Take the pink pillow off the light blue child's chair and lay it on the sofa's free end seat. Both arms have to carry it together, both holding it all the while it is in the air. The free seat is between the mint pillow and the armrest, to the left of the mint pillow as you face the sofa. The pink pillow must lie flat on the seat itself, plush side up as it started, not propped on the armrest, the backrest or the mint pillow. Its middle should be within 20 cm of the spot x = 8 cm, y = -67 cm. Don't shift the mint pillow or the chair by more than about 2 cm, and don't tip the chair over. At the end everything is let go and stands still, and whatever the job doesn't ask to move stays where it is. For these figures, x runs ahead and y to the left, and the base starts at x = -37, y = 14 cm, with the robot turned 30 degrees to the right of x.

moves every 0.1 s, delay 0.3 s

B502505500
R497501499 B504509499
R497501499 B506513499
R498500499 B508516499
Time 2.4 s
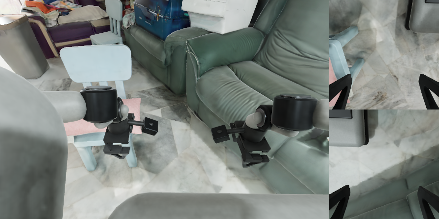C544 R560618319500600499502501600089e614530266 L466614326497600503501504400089e414527270

R498500499 B509517499
R498501499 B509518499
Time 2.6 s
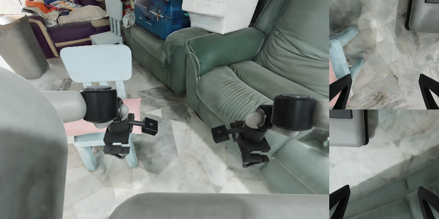C544 R560618319500600499502501600089e614530266 L466614326497600503501504400089e414527270

B509518499
B509518499
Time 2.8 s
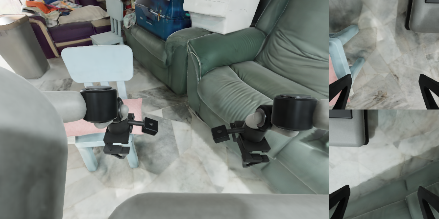C544 R560618319500600499502501600089e614530266 L466614326497600503501504400089e414527270

B509518499
B509518499
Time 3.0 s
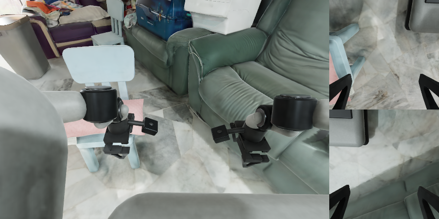C544 R560618319500600499502501600089e614530266 L466614326497600503501504400089e414527270

B509517499
B509517499
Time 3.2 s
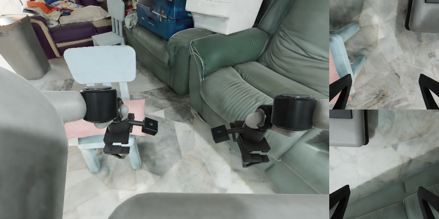C544 R560618319500600499501501600089e614530266 L466614326497600503501504400089e414527270

B509517499
B509518499
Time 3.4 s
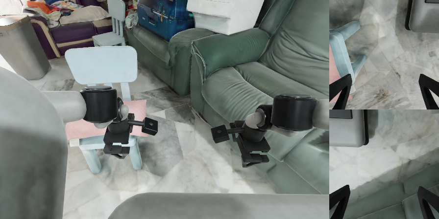C544 R560618319500600499501501600089e614530266 L466614326497600503501504400089e414527270

B509518499
B508518499
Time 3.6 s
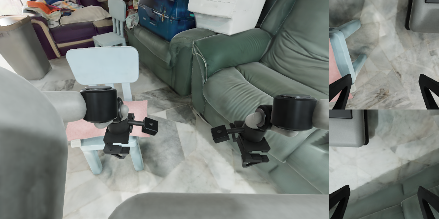C544 R560618319500600499501501600089e614530266 L466614326497600503501504400089e414527270

B508518499
B508517499
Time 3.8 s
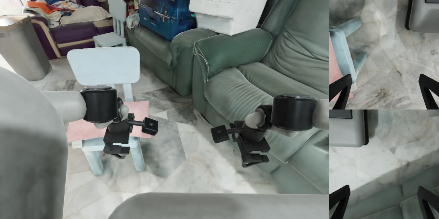C544 R560618319500600499501501600089e614530266 L466614326497600503501504400089e414527270

B509517499
B509517499
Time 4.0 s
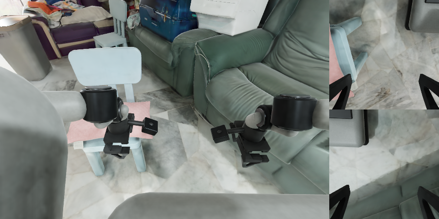C544 R560618319500600499501501600089e614530266 L466614326497600503501504400089e414527270

B509518499
B509518498
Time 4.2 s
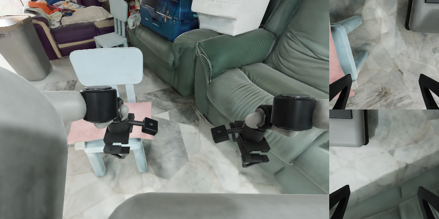C544 R560618319500600499501501600089e614530266 L466614326497600503501504400089e414527270

B509518499
B509518499
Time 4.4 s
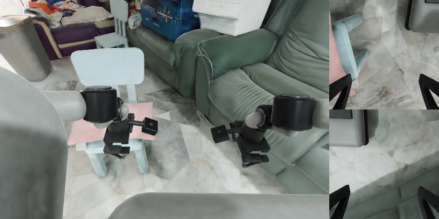C544 R560618319500600499501501600089e614530266 L466614326497600503501504400089e414527270

B509517499
B509517499
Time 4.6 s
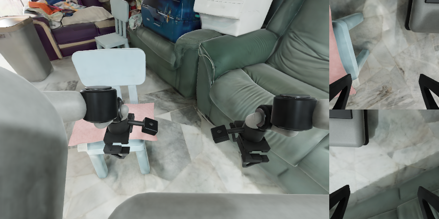C544 R560618319500600499501501600089e614530266 L466614326497600503501504400089e414527270

B509517498
B509517498
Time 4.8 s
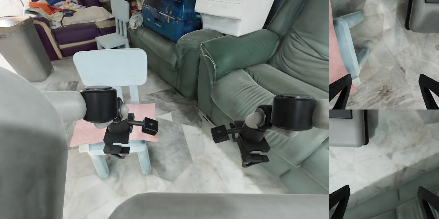C544 R560618319500600499501501600089e614530266 L466614326497600503501504400089e414527270

B509518499
B509518499
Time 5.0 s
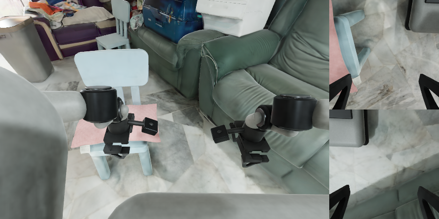C544 R560618319500600499501501600089e614530266 L466614326497600503501504400089e414527270

B509518499
B509518499
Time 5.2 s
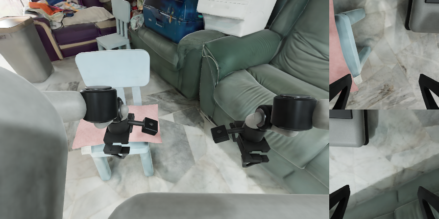C544 R560618319500600499501501600089e614530266 L466614326497600503501504400089e414527270

B509518499
B508517499
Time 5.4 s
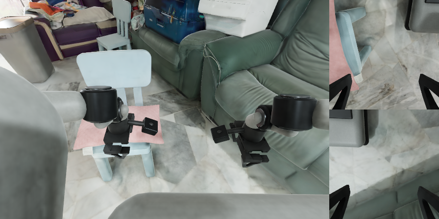C544 R560618319500600499501501600089e614530266 L466614326497600503501504400089e414527270

B508517499
B508517499
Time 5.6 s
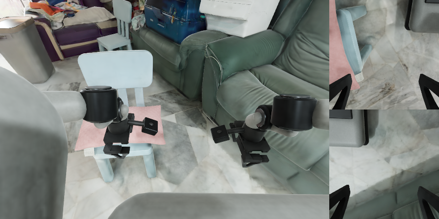C544 R560618319500600499501501600089e614530266 L466614326497600503501504400089e414527270

B509517499
B509518498
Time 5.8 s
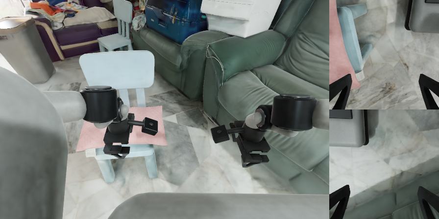C544 R560618319500600499501501600089e614530266 L466614326497600503501504400089e414527270

B509518499
B509518499
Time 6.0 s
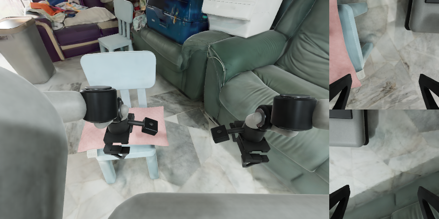C544 R560618319500600499501501600089e614530266 L466614326497600503501504400089e414527270

B509518499
B509518499
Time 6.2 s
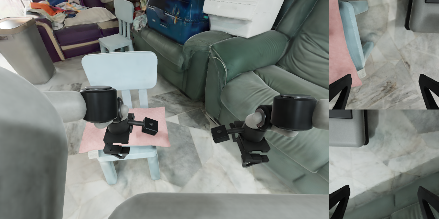C544 R560618319500600499501501600089e614530266 L466614326497600503501504400089e414527270

B509518498
B509517498
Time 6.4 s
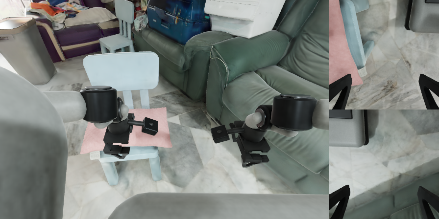C544 R560618319500600499501501600089e614530266 L466614326497600503501504400089e414527270

B509517499
B509517499
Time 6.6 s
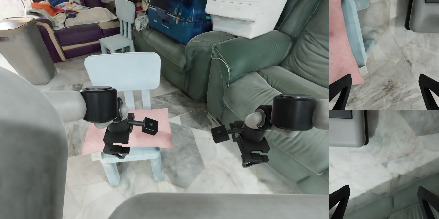C544 R560618319500600499501501600089e614530266 L466614326497600503501504400089e414527270

B509518499
B509518499
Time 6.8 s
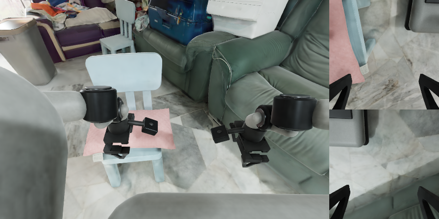C544 R560618319500600499501501600089e614530266 L466614326497600503501504400089e414527270

B509518499
B509518499
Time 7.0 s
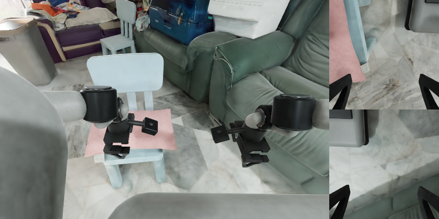C544 R560618319500600499501501600089e614530266 L466614326497600503501504400089e414527270

B508517499
B508517499
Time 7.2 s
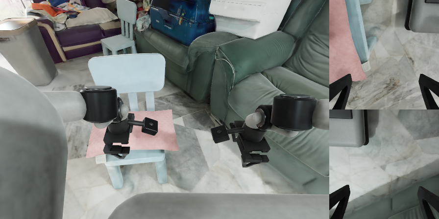C544 R560618319500600499501501600089e614530266 L466614326497600503501504400089e414527270

B508517499
B509517499
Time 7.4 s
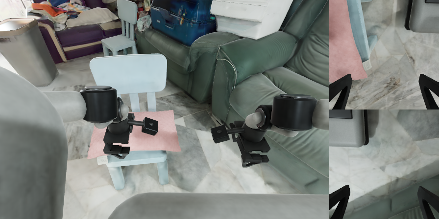C544 R560618319500600499501501600089e614530266 L466614326497600503501504400089e414527270

B509518499
B509518499
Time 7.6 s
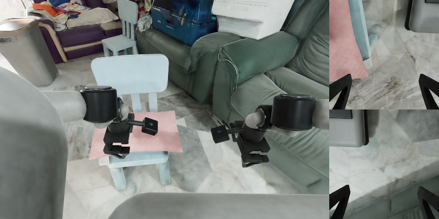C544 R560618319500600499501501600089e614530266 L466614326497600503501504400089e414527270

B509518498
B509518498
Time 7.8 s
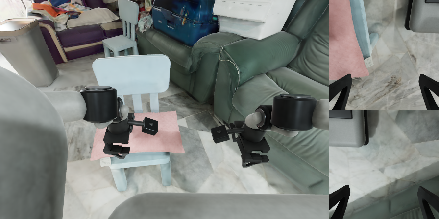C544 R560618319500600499501501600089e614530266 L466614326497600503501504400089e414527270

B509518499
B509518499
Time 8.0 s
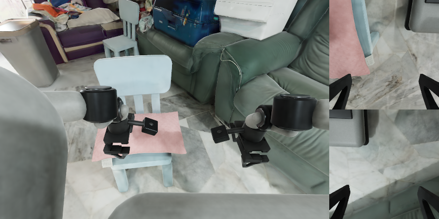C544 R560618319500600499501501600089e614530266 L466614326497600503501504400089e414527270

B509517499
B509517499
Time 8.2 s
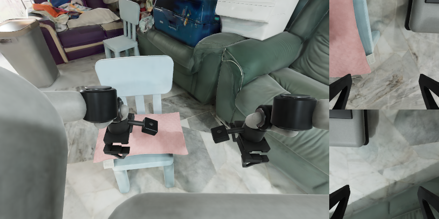C544 R560618319500600499501501600089e614530266 L466614326497600503501504400089e414527270

B509517499
B509517499
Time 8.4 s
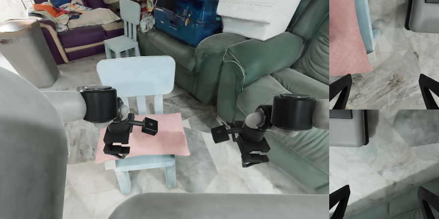C544 R560618319500600499501501600089e614530266 L466614326497600503501504400089e414527270

B508518499
B508518499
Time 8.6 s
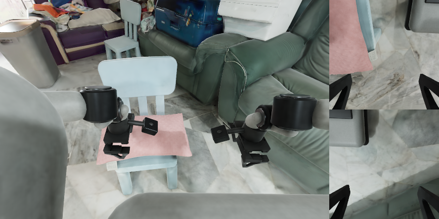C544 R560618319500600499501501600089e614530266 L466614326497600503501504400089e414527270

B508518498
B509518498
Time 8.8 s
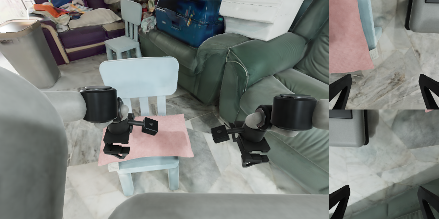C544 R560618319500600499501501600089e614530266 L466614326497600503501504400089e414527270

B509518499
B509517499
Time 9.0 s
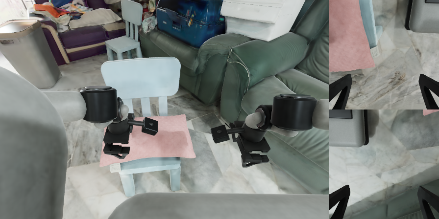C544 R560618319500600499501501600089e614530266 L466614326497600503501504400089e414527270

B509517499
B509517499
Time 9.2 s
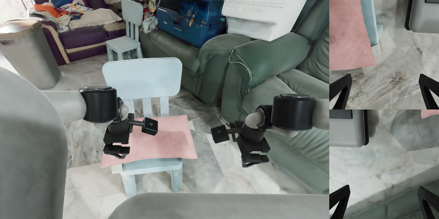C544 R560618319500600499501501600089e614530266 L466614326497600503501504400089e414527270

B509518499
B509518499
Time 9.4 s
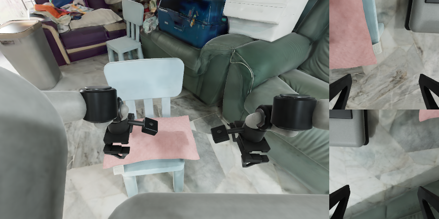C544 R560618319500600499501501600089e614530266 L466614326497600503501504400089e414527270

B507513499
B504509499
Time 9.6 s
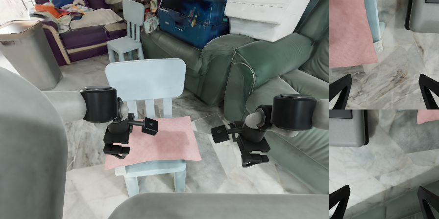C544 R560618319500600499501501600089e614530266 L466614326497600503501504400089e414527270

hold
hold
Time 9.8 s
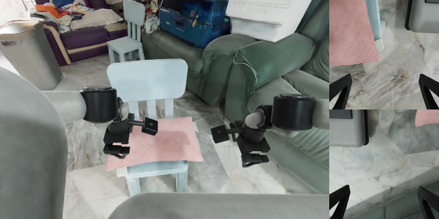C544 R560618319500600499501501600089e614530266 L466614326497600503501504400089e414527270

hold
hold
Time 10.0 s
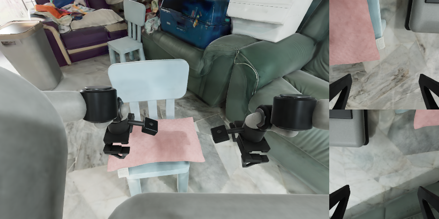C544 R560618319500600499501501600089e614530266 L466614326497600503501504400089e414527270

hold
R499503503499504503500 L497503501500495497500
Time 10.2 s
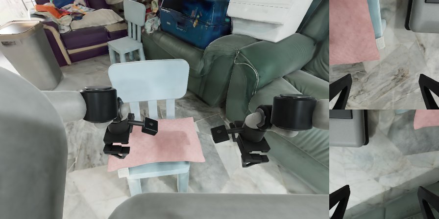C544 R560618319500600499501501600089e614530266 L466614326497600503501504400089e414528270

R499505507499508506500 L493506503500491493500
R498509510498512509500 L489510503500486491500
R499513509497514510500 L486513502499484489500
R499514510497515510500e500507504 L485515502499483489500e497495491
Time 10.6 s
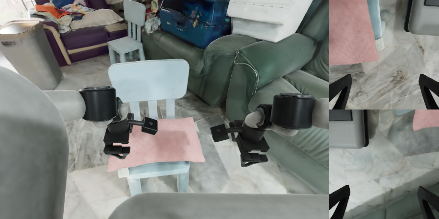C544 R559618320497600499504501600089e615531267 L466614326500600503505503400089e413528269

R497514509497515510500e499505504 L484515503499483489500e499493492
R497511513499514510500 L485512505500483489500
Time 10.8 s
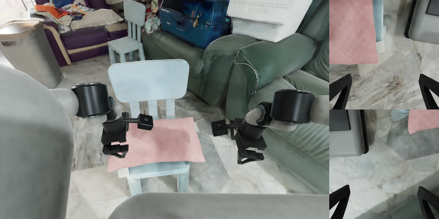C544 R558619322492600499510502599089e615533267 L464615327505600504512503401089e412528268

R495508515500514511500 L486509508501484489500
R496512511497515511500 L485513505500483489500
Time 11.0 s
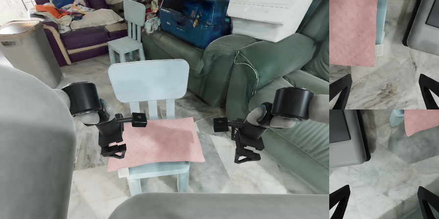C544 R558623324483599497523506597089e615535267 L461619327515599504527499404089e411528266

R497514510497515510500 L485515503500483489500
R496513512498514510500 L485514504500483489500
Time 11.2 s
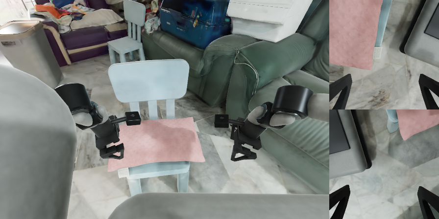C544 R557624327476597500532508594089e615536268 L459621328523597506537497407089e411527264

R495512512498514511500 L485513505500483489500
R496513512498515511500 L485513505500483489500
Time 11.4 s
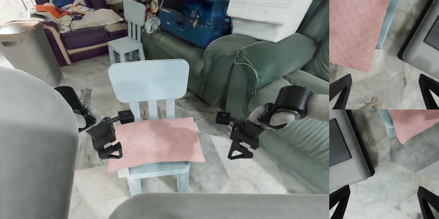C544 R557627329469595501541513590089e616539268 L457623329530595509547493412089e410527263

R496512512498515511500 L485514505500483489500
R496512512498514511500 L484514505500483489500
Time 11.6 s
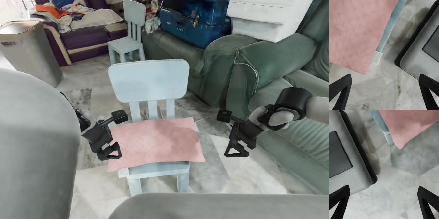C544 R556629332463593503548517586089e616542268 L454626330536592512556489418089e410527262

R497512513498515510500 L484514505500483489500
R497513513498515510500 L485514505500483490500
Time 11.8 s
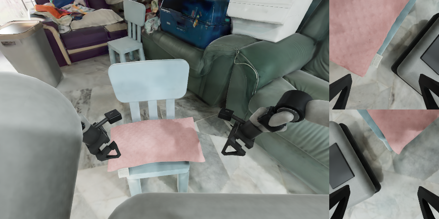C544 R556631334458590506554520582089e616544268 L453628331541590515562485423089e410528262

R496512512498515511500 L485515505500482490500
R497512513497515511500 L485515506500483489500
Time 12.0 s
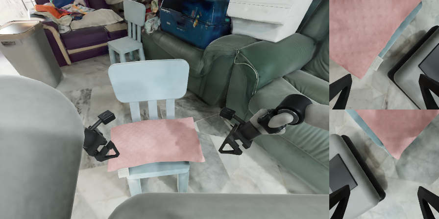C544 R555633337450586510561527574089e616548268 L450631332547585521571477433089e409529261

R497513513497515510500 L485516505500483489500
R496512514498515510500 L486515506500483489500
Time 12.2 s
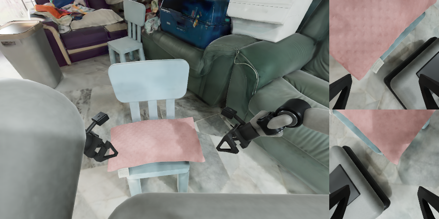C544 R554636340445582514566532567089e615551268 L447634333551582527576472442089e409531261

R496512513498515511500 L490515505500484488500
R497513513498515511500 L490516506500484487500
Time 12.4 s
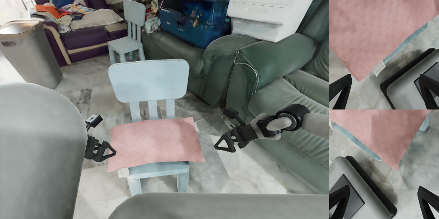C544 R554637341442579517569537562089e615553268 L445636334553579532580467449089e409532261

R498513513498515510500 L489516505500484487500
R497513513498515510500 L490516505500484488500
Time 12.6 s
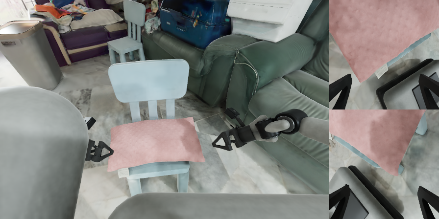C544 R553640345437574524573545552089e614557268 L441640335554574540583460462089e409535261

R497512513498515511500 L490516505500484488500
R498512513498515511500 L490516506501483488500
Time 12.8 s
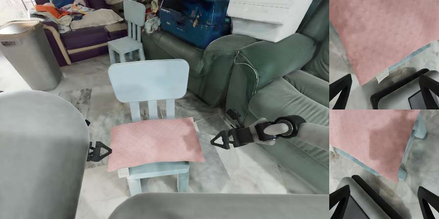C544 R553642348435570529574551544089e614561268 L438643337555570546583453472089e409538261

R498513512497515510500 L490516506501484488500
R498509508498510506500 L495511502500491492500
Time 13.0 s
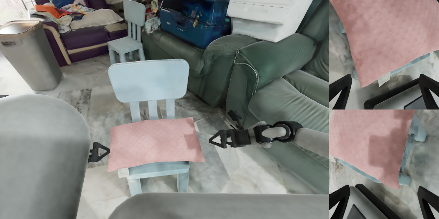C544 R552645350433565535574557536089e613564267 L436646338555565552582446481089e409541262

R498507508499508505500 L495509503500492494500
R500505510499509506500 L494508505501491493500
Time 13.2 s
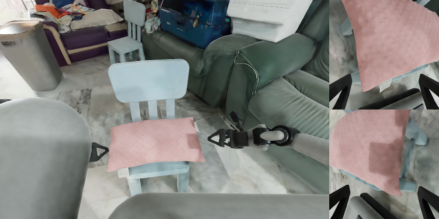C544 R552647353432561541573563528089e611568267 L434649339553561559579440491089e409544262

R501506509499509505500 L493508505501491493500
R500506505499507504500 L497509501500493494500
